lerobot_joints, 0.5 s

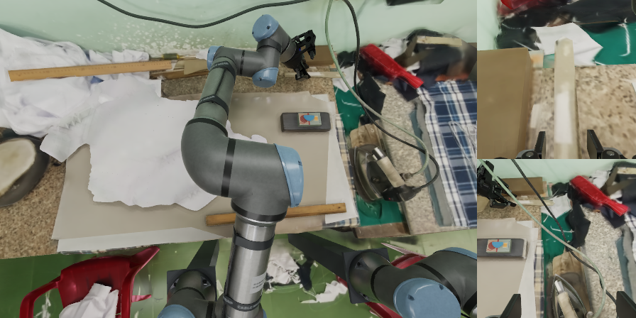R joints -73 -53 -112 -78 81 16, 370 -378 420, 48 -2 -87, -3 -100 0, 88. L joints -103 -154 -51 -55 47 74, 782 -197 19, -2 -70 -72, -100 3 0, 43. Camera 291 159 748, 20 -6 -98, -9 -100 4
{"right_j1.pos": -73.0, "right_j2.pos": -52.9, "right_j3.pos": -111.6, "right_j4.pos": -77.9, "right_j5.pos": 80.9, "right_j6.pos": 16.1, "right_grip.pos": 100, "left_j1.pos": -102.8, "left_j2.pos": -153.5, "left_j3.pos": -50.8, "left_j4.pos": -54.7, "left_j5.pos": 47.0, "left_j6.pos": 74.4, "left_grip.pos": 49}

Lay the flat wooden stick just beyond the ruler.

{"right_j1.pos": -73.0, "right_j2.pos": -52.9, "right_j3.pos": -111.6, "right_j4.pos": -77.9, "right_j5.pos": 80.9, "right_j6.pos": 16.1, "right_grip.pos": 100, "left_j1.pos": -102.8, "left_j2.pos": -154.2, "left_j3.pos": -50.7, "left_j4.pos": -54.3, "left_j5.pos": 47.0, "left_j6.pos": 74.5, "left_grip.pos": 49}
